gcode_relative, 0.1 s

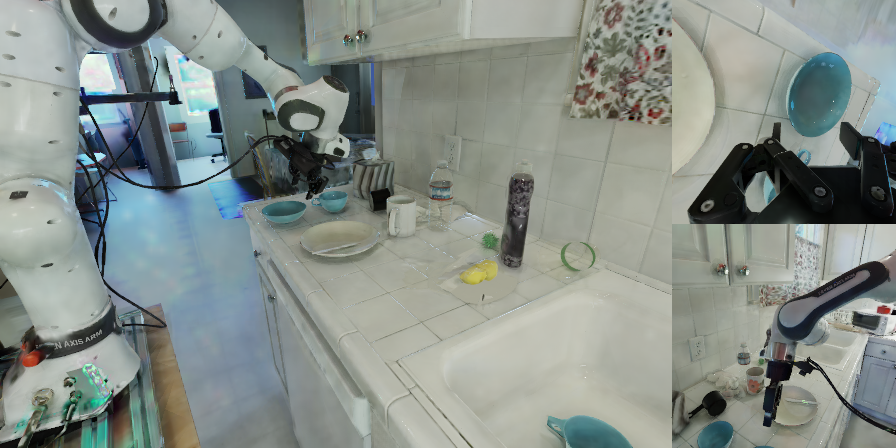R 571 241 123, -10 51 -86, -24 82 52, 65. Camera 142 -684 429, 47 80 -39, 85 -53 -6

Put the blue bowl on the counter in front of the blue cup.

G91 G1 X0.1 Y0.1 Z-1.4 A-0.1 B0.1 C0.1 S88.0
